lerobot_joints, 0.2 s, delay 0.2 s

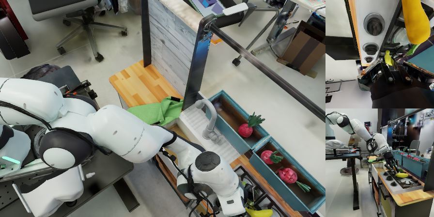R joints -33 93 -25 -43 11 169 41, 613 -624 68, 29 -55 -78, 94 31 13, 24. Camera 306 -534 970, 27 42 -87, 84 -55 -1
{"j1.pos": -32.7, "j2.pos": 93.1, "j3.pos": -25.1, "j4.pos": -43.1, "j5.pos": 11.2, "j6.pos": 169.4, "j7.pos": 40.6, "grip.pos": 28}

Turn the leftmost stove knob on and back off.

{"j1.pos": -31.8, "j2.pos": 74.3, "j3.pos": -17.2, "j4.pos": -64.6, "j5.pos": 11.1, "j6.pos": 157.5, "j7.pos": 29.8, "grip.pos": 50}
